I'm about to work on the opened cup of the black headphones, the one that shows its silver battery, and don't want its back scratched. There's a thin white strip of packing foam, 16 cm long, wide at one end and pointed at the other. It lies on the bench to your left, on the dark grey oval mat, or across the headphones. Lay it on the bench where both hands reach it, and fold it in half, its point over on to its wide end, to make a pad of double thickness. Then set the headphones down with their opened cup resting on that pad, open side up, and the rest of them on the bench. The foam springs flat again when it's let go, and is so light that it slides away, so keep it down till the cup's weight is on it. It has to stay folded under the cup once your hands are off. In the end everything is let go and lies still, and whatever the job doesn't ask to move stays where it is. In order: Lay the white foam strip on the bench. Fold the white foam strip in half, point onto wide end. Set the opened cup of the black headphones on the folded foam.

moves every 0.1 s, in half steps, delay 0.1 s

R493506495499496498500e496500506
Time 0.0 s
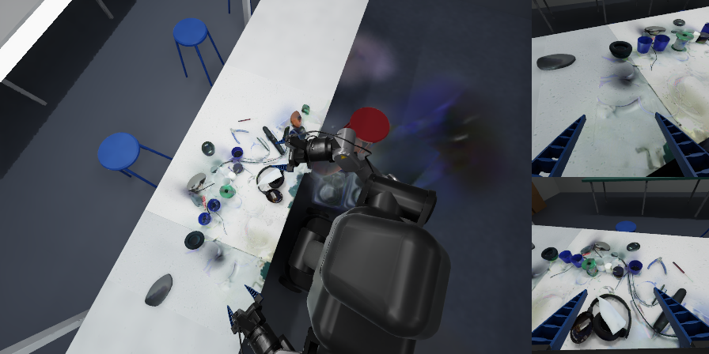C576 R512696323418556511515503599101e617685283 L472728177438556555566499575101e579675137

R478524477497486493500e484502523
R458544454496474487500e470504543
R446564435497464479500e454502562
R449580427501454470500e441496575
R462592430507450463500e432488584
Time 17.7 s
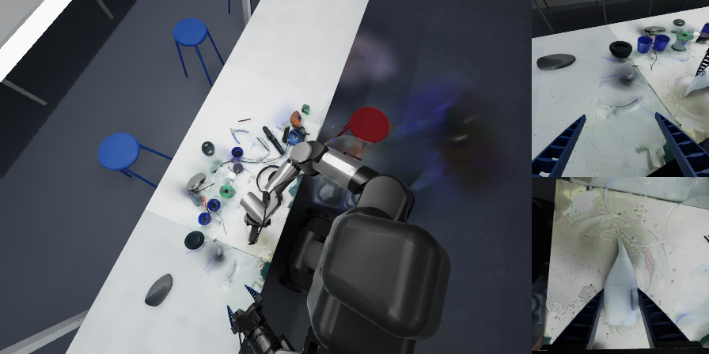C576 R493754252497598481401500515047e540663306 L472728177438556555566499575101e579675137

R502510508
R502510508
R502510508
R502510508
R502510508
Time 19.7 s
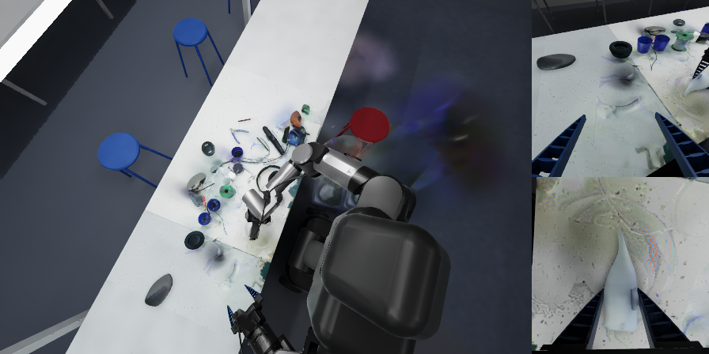C576 R493761256497598481401500515047e542666306 L472728177438556555566499575101e579675137

hold
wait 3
R500500500500500500519
R500498500500500500519
R500498500500500500511
hold
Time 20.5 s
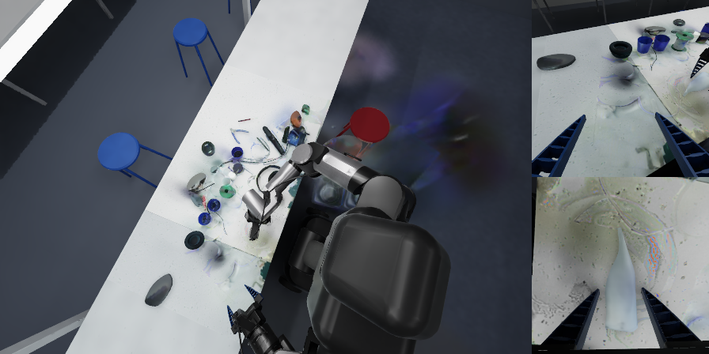C576 R493761255497598481401500515064e542665306 L472728177438556555566499575101e579675137

R499458507500500500494
R497418512500502500495
R488436521497504504494
R492474526497506504494
R500492531496508502494
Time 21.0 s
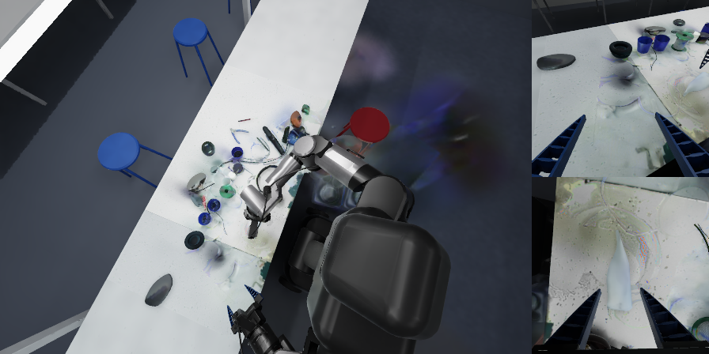C576 R492750258496598480401500517058e543661311 L472728177438556555566499575101e579675137

R500494527496508502494
R499494530496510502494
R498494528496510500494
R499494530496508500494
R498494519498506501494
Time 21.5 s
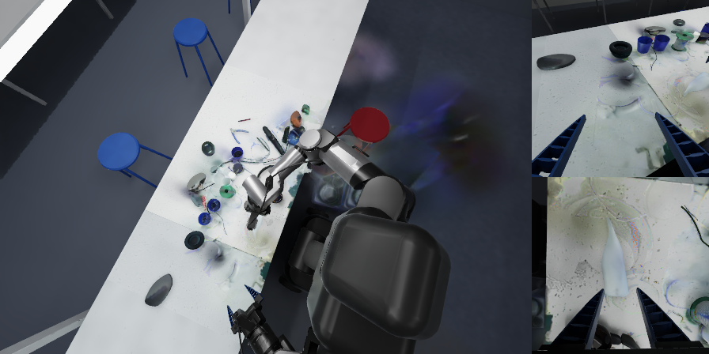C576 R492748266494597478403499524048e547659316 L472728177438556555566499575101e579675137

R499496521498506501494
R498496523496506502494
R500496531498510501495
R499496530498510501500
R498496528496508502500
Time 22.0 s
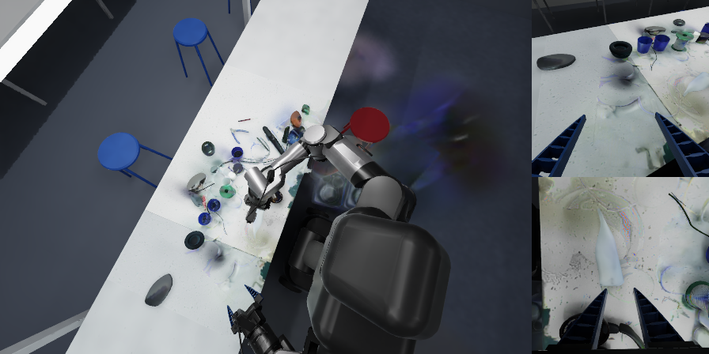C576 R491747272491597477405499531039e550657319 L472728177438556555566499575101e579675137

R499496530496508502500
R498496532496508502500
R498496528496508502500
R499498530498508501500
R500498529497508499500
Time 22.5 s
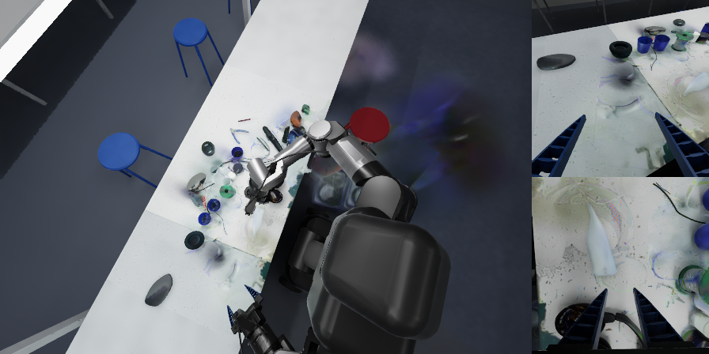C576 R490746279488596475407498537039e554656323 L472728177438556555566499575101e579675137

R500496531496508500500
R500496531496508502500
R500496531498510501500
R500496529498508501500
R499496530496508502500
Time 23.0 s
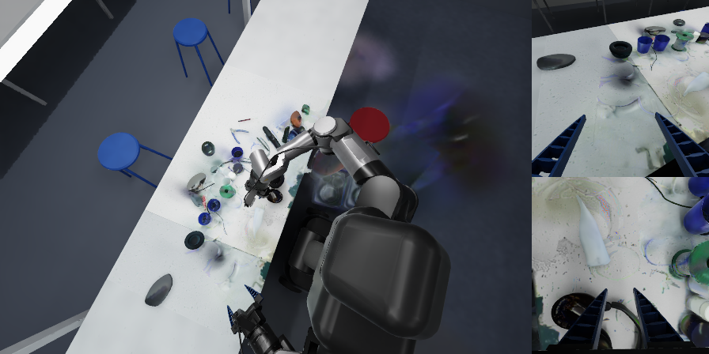C576 R490745286485595473410498543039e558655325 L472728177438556555566499575101e579675137

R500498527496508502500
R502498528498508501500
R505498529498508501500
R506496530496508502500
R507498532496508502500
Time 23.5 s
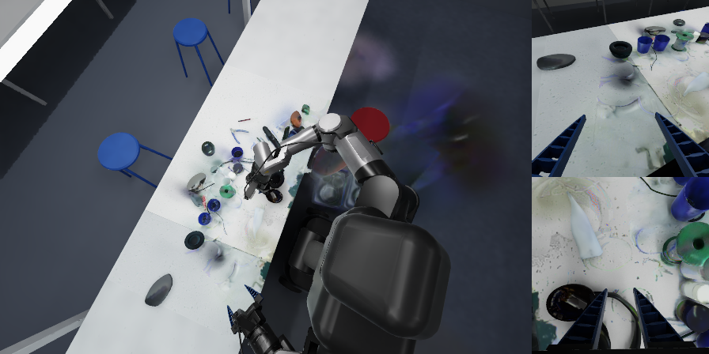C576 R490744293482594472413498549039e561653327 L472728177438556555566499575101e579675137

R507498532498508501500
R506498530498508501500
R505496529496508502500
R506498526498506501500
R509500527498506501500
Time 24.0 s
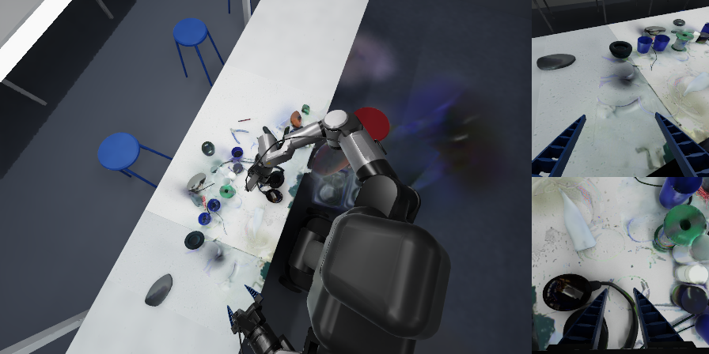C576 R491743300479593471416498554039e565652329 L472728177438556555566499575101e579675137

R509498527496506502500
R512498530498508501500
R512498530498508501500
R511498528498508501500
R510500531498508501500
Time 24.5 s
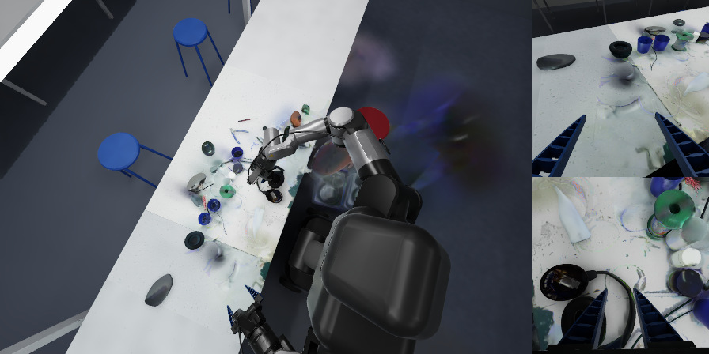C576 R493743307477593470419498559039e569650331 L472728177438556555566499575101e579675137

R511500528496506502500
R511498528498506501500
R510498526497506499500
R507498523498506501500
R509500522498506501500
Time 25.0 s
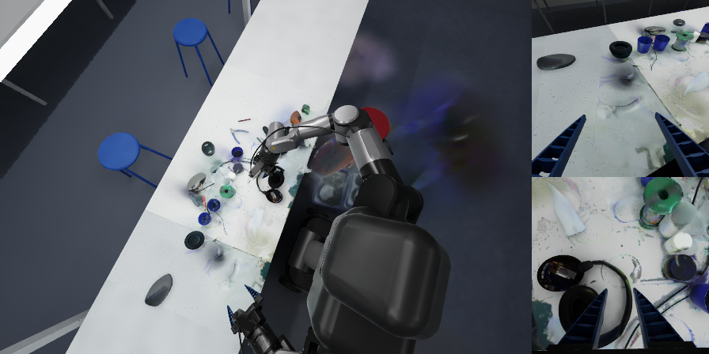C576 R496742313475592470422499563039e573649332 L472728177438556555566499575101e579675137

R509500518
R506500517498506501500
R505498515
R507498514
R506500513500504500500
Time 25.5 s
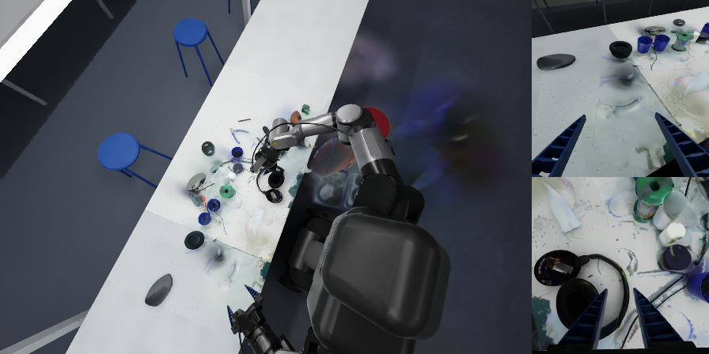C576 R497742317473591469424499565039e575649333 L472728177438556555566499575101e579675137

R506500513
R505500511
R505498511498502501500
R505498511
R506500513500504500500
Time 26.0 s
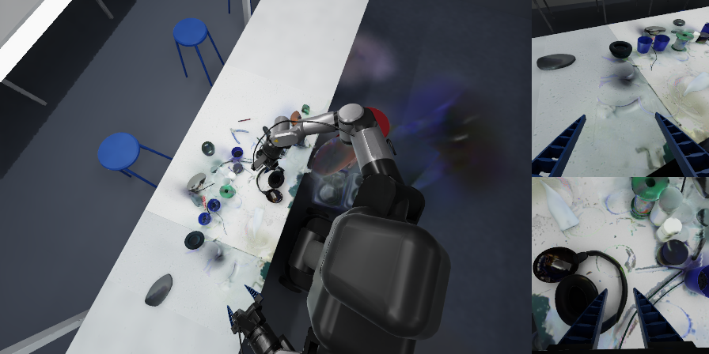C576 R498742319472591469426500567039e576649333 L472728177438556555566499575101e579675137

R505500511
R505500511498502501500
R503498512
R505500511500504500500
R504498509
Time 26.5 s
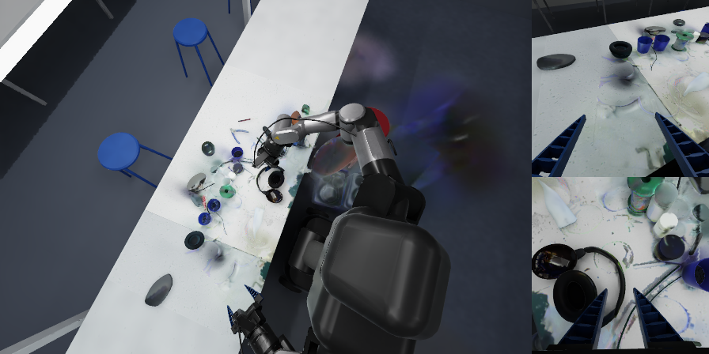C576 R499742322471591469427500568039e577648333 L472728177438556555566499575101e579675137

R503500507
R503500505
hold
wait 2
L500508509500504500500e495506503
L501526535501514497500e479520508
